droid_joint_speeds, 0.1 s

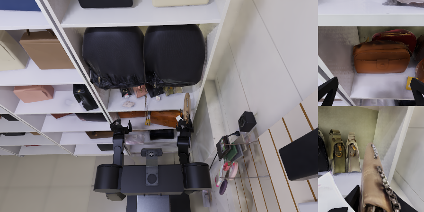R joints -2 2 12 -140 22 -8 52, 371 -197 461, 98 -16 6, -17 -97 17, 35. L joints -2 -5 3 114 5 0 -41, 442 235 263, 94 1 -34, 1 -100 -1, 99. Camera -140 -46 1446, 51 1 -86, -2 -100 -2

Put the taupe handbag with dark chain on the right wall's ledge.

[0.49, 0.02, 0.36, -0.26, 0.48, -0.30, -0.10, 1.00, 0.00, 0.00, 0.00, 0.00, 0.00, 0.00, 0.00, 0.01]
